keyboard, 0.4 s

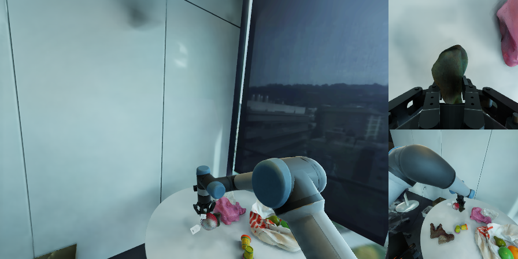R 104 617 829, 11 99 9, 97 -13 22, 26. Camera 707, 1 14 99, 100 -7 0

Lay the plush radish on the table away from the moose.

> a6 f10 w13 x26
